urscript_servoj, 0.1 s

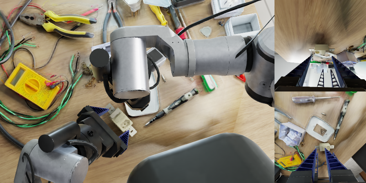R joints -67 -26 62 -93 -63 90 50, 316 -2 95, 0 0 -100, -90 -43 0, 30. L joints -1 22 -24 -124 34 78 -59, 271 43 59, 22 -45 -87, 90 43 1, 73. Camera 143 29 1119, 17 -6 -98, -32 -95 0
servoj([-1.1770, -0.4566, 1.0904, -1.6196, -1.1027, 1.5637, 0.8813]) # right
rq_move(181) # right
servoj([-0.0221, 0.3853, -0.4173, -2.1673, 0.5860, 1.3625, -1.0349]) # left
rq_move(75) # left

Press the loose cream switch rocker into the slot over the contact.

halt
